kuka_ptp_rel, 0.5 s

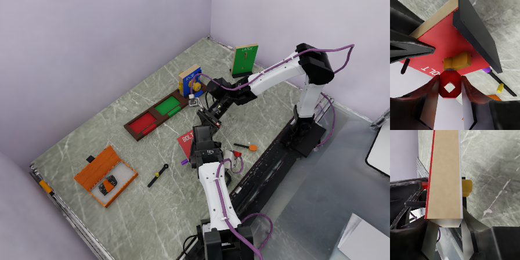R joints 39 99 57 2 -36 47, 246 56 122, 11 85 -51, 23 -52 -82, 30. L joints -40 63 45 -38 7 105, 236 119 141, 34 -46 -82, -44 70 -57, 32. Camera -47 446 939, 36 -41 -84, -75 -67 0

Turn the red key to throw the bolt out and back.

R: PTP_REL {A1 0.13, A2 -0.10, A3 0.06, A4 0.02, A5 -0.09, A6 0.05}
R: GRIP(0.0)
L: PTP_REL {A1 2.11, A2 -3.24, A3 3.51, A4 -6.97, A5 1.14, A6 1.63}
L: GRIP(0.0)
